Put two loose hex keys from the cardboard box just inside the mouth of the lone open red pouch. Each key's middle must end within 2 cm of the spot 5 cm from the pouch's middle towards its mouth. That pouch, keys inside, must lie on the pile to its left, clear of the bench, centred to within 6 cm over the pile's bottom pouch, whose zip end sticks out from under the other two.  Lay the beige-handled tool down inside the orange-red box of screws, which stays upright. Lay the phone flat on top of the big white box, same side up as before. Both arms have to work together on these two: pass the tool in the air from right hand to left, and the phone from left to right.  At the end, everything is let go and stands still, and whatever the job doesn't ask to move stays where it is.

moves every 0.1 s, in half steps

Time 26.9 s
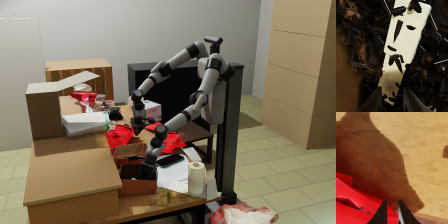C520 R452701693484597519541524412009e495607746 L475709570473591469525538589019e544626642

R494506510495500509500
R494506510496502509500
R494506510496502509500
R495506509496500509500
R494506510496500511500
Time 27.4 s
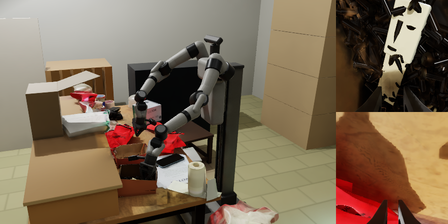C520 R452703695477596515541524412009e494607753 L475709570473591469525538589019e544626642

R492504510496500511500
R492504510496500509500
R489504511496500509500
R492506510496500511500
R492506510496500509500
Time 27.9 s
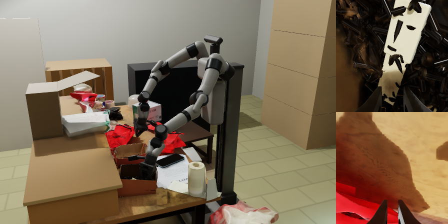C520 R452704696470595512541524412009e493607757 L475709570473591469525538589019e544626642

R492506510496500509491
R493506508496500509491
R496508509497500507500
R493506508495502507500
R493506508496502505500
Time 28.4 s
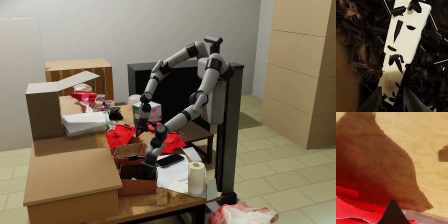C520 R452706698465593509540524412000e493607761 L475709570473591469525538589019e544626642

R492508510
R493508508499500504500
R493508508
R494508510
R493508508
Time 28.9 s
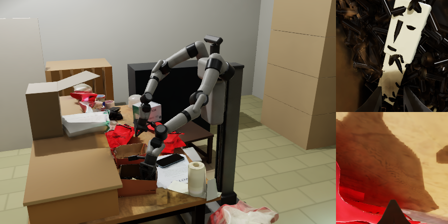C520 R450706699463592508541524412000e493607762 L475709570473591469525538589019e544626642

R495510509
R495510509
R491508512
R491506514
R490504515
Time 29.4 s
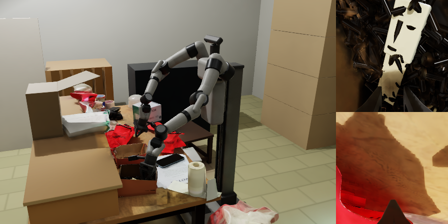C520 R450708701463593508541524412000e493607762 L475709570473591469525538589019e544626642

R490504515
R489502513
R489500513
R490500515
R491502514
